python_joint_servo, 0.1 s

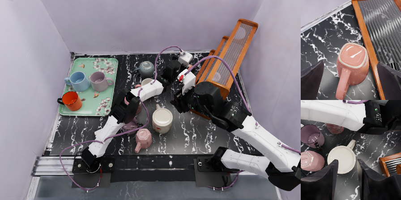R joints 50 56 66 -36 6 4, 210 -80 299, 67 60 -44, 67 -74 0, 34. L joints -44 147 121 14 -3 0, 518 -185 125, 74 -64 -20, -65 -76 0, 88. Camera -179 20 953, 50 1 -86, 0 -100 -1
right.servo_j([0.877, 0.975, 1.151, -0.634, 0.108, 0.078])
right.gripper.move(0.034)
left.servo_j([-0.768, 2.564, 2.118, 0.237, -0.053, 0.008])
left.gripper.move(0.088)

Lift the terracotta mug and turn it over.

right.gripper.move(0.033)
left.servo_j([-0.773, 2.672, 2.238, 0.230, -0.065, 0.000])
left.gripper.move(0.089)
